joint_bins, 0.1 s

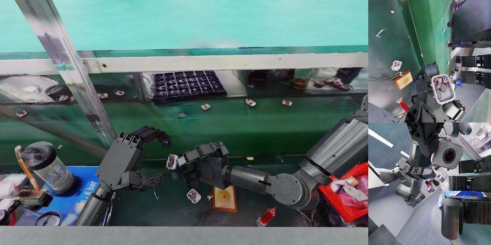R joints -19 82 125 104 -26 -56 58, 307 29 279, -25 90 36, -14 -40 91, 38, tips -58 -63 139, -73 -122 140, -35 -110 117, -6 -90 64. L joints -70 -74 -40 130 113 -24 59, 315 72 301, 10 -69 -71, 98 -3 17, 68, tips -58 73 136, -70 148 128, -48 174 130, -11 105 32. Torso joints 88. Base. Camera 59 2 755, 66 1 -75, 0 -100 0

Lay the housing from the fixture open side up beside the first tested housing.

128 128 128 128 128 128 128 72 128 128 128 128 128 128 128 128 128 128 128 128 127 128 129 127 129 127 128 139 128 128 128 128 128 128 128 128 128 128 128 128 128 128 128 128
